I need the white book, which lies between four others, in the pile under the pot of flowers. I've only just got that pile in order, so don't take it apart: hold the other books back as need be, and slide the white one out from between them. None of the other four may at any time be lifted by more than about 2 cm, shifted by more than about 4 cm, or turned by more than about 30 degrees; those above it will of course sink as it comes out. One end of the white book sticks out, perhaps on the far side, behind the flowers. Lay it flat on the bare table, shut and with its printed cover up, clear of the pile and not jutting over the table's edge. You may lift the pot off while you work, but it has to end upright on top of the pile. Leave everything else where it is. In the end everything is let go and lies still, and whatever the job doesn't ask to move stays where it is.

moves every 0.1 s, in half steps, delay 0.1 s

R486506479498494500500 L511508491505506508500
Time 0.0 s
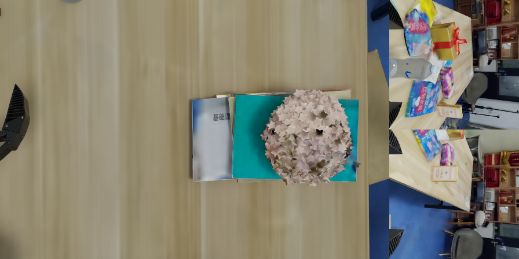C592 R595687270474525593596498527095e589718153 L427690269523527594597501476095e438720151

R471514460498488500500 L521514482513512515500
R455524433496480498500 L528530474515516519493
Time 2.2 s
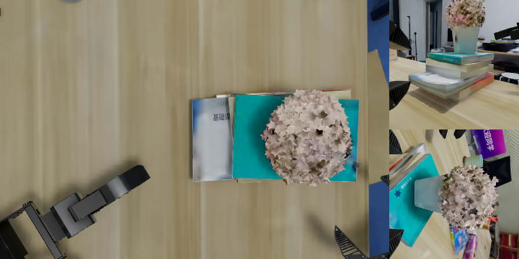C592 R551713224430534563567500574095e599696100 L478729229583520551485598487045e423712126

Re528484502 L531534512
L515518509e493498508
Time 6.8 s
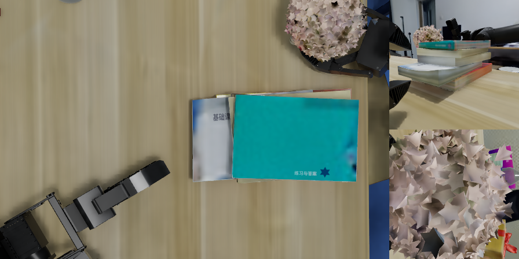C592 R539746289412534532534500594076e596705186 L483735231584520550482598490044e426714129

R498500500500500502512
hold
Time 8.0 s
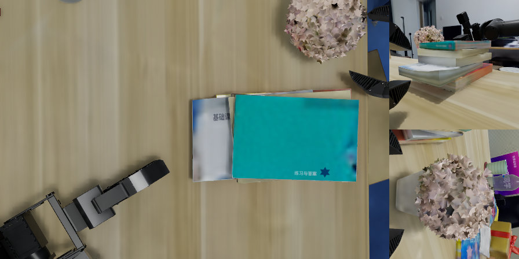C592 R557736281414544525528501596093e609701180 L483735231584520550482598490044e425713128

R502376468497474460492
R471392458497476462489
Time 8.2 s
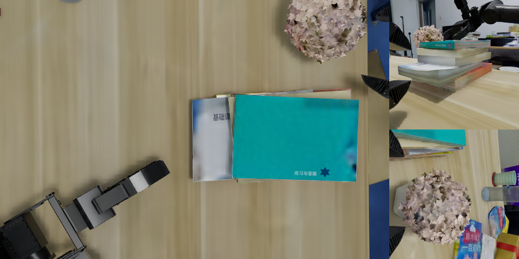C592 R558724278419556516520501598088e615695182 L483735231584521550482598490044e424713128

R444410448497478460492
R410454439498480468491
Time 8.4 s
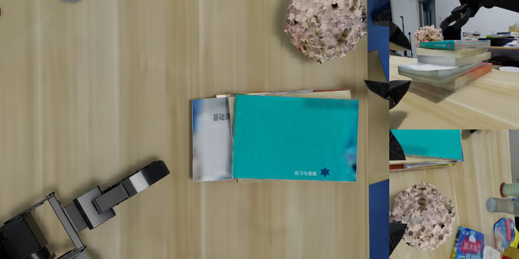C592 R555714273427568509513501599082e618689186 L483735231584520550482598490044e424713128

R396482442502488476494
R386508438499490482493
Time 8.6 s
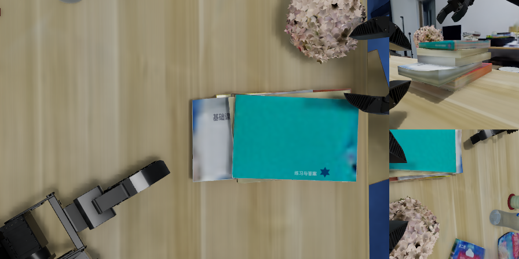C592 R546710267435576505508500600077e617686190 L483735231584520550482598490044e424713128

R386512442501490484495
R388516442501492484493
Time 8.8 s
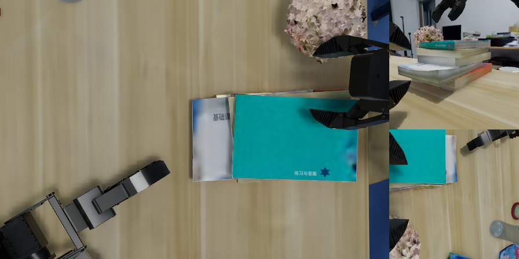C592 R534711262440580503505500600073e613686194 L483735231584520550482598490044e424713128

R386514442501492484495
R388514442501492486493
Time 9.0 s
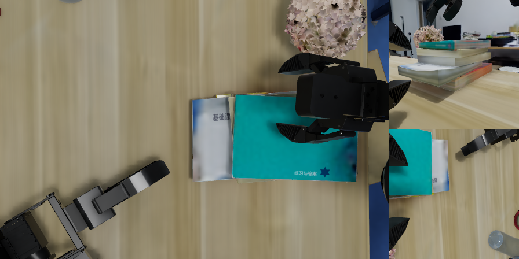C592 R523713256444583502504500600070e608686199 L483735231584520550482598490044e424713128

R392514444501492486495
R413512454501494488495 L512512507
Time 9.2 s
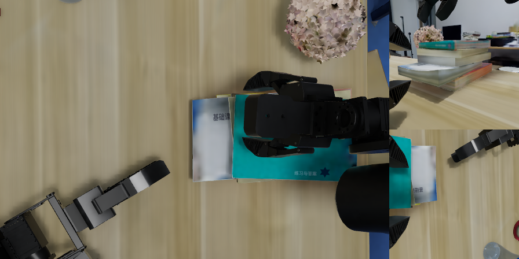C592 R512715250449586501502500600066e600686204 L483735231584520550482598490044e424713128

R433510463501496490500 L523526516
R456512477501498490500 L530530522
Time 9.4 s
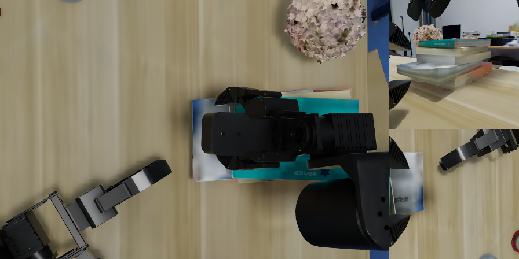C592 R503716246452588500500500600064e593685208 L485737232584521550482598490044e425713129

R467514484501496492500 L530528524
R483528491501498488500 L532518524e506508525
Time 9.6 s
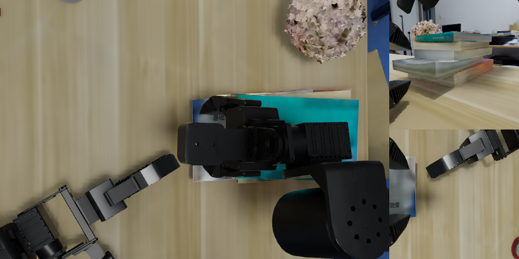C592 R499717243455589499499500600063e588684211 L488740234584521550482598490044e427715131

R491542489501500484500 L534510525e502506522
R506560494501500480500 L533506518
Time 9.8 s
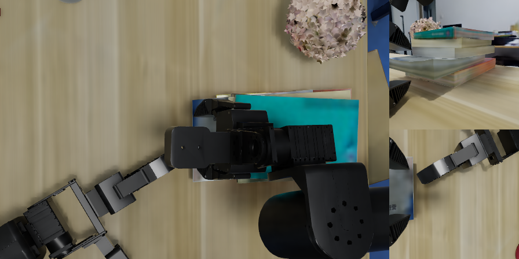C592 R497720242459591500498500600063e586683211 L491741236584520550483598490044e428716133

R521580491498500476500 L533502518
R525572494498500478500 L533502520
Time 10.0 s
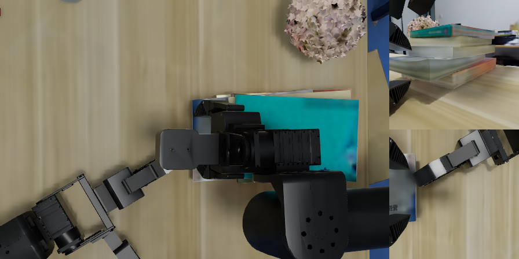C592 R498726242465594500498499600063e583685211 L494742238584520550482598490044e429716135

R520556497499500480500 L533502520
R516544501501500482500 L529502518e497502520
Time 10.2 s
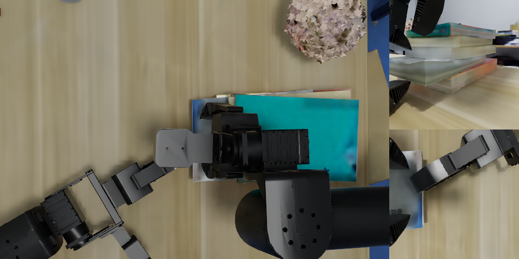C592 R500733242473596499498500600063e582685211 L498742240584520550482598490044e430717137

R512542499499500484500 L527500518e493500520
R508522501499500492500 L516502507502502494460
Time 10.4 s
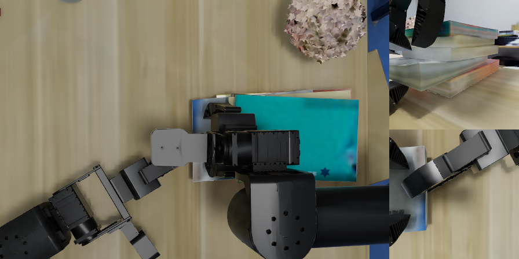C592 R502737242479598500498500600063e580686211 L501742242584520550483598490044e431717138

R504506500 L506504502507502486460
L502504502505500492466
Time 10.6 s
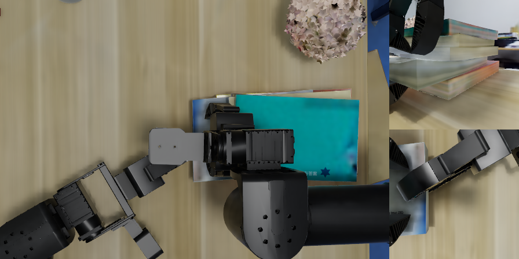C592 R502739241481598499498501600063e579686211 L502742242585516550486599492027e430717139

L502504502500500500481
L502502502500500500481
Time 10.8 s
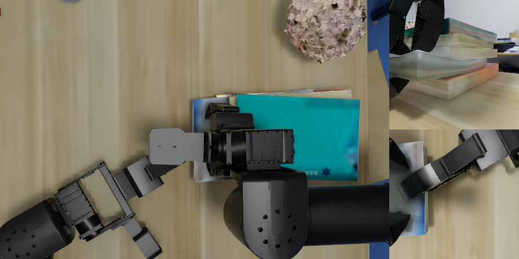C592 R502739241481598499498501600063e579686211 L502742242585514550488599493020e430717139

L502502502500500500481
hold
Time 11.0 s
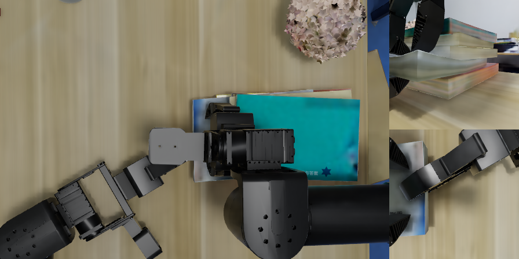C592 R502739242481598499498501600063e580686211 L502742242585514550488599493020e430718139

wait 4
L478500498
L458500497
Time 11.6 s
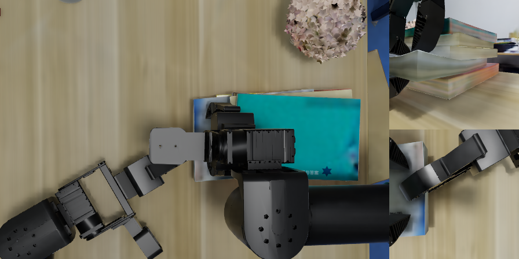C592 R503739242481598499498501600063e580686211 L502742243586514550488599493020e430717140

L440502498
L434502499
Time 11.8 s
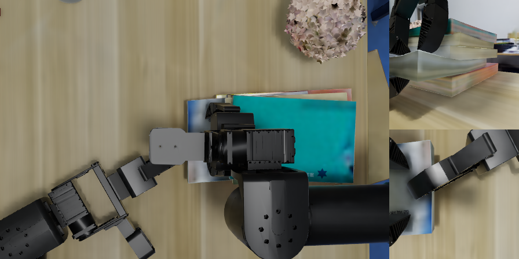C592 R502739242481598499498501600063e580686211 L498742242586514549488599493020e428717140

L432502501
L430502503
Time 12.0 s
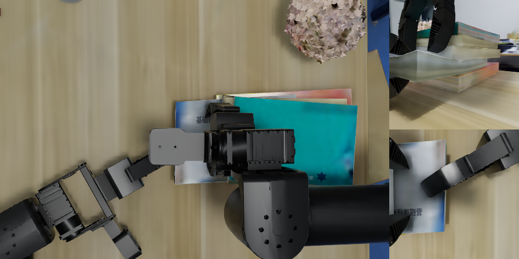C592 R502739241481598499498500600063e580686211 L493742241586513549488599493020e425715140

L430502501
L430502501
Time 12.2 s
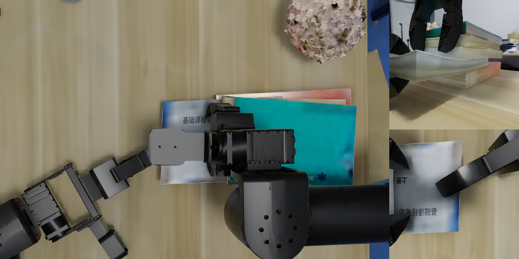C592 R502739241481598499498501600063e580686211 L487742241586513549489599493020e421714140

L430502501e456474501
L430502501e456474503
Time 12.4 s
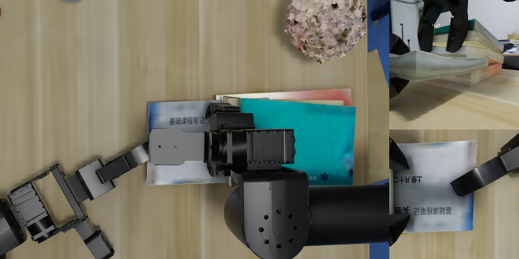C592 R502739241481598499498501600063e580686211 L481742241586513549489599493020e418712140

L432502499
L436502497
